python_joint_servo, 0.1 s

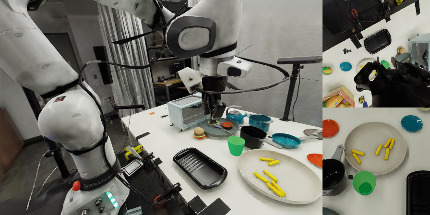R joints -7 -21 -15 -150 13 129 -3, 395 -104 293, 9 24 -97, 42 87 26, 49. Camera 61 -420 504, 40 86 -32, 87 -46 -16
arm.servo_j([-0.130, -0.362, -0.256, -2.609, 0.220, 2.255, -0.057])
arm.gripper.move(0.049)

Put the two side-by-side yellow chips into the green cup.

arm.servo_j([-0.156, -0.191, -0.279, -2.522, 0.287, 2.313, 0.077])
arm.gripper.move(0.050)
